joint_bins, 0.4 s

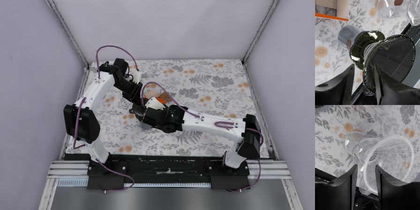R joints 71 94 86 -65 36 19, 188 -22 205, 63 4 -78, 58 -69 43, 32. L joints -15 100 92 -72 35 23, 293 141 196, -1 -59 -80, -66 -60 45, 32. Camera -162 6 947, 50 4 -86, 1 -100 -4

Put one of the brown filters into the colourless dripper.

131 143 171 100 127 142 94 135 143 176 89 129 135 94
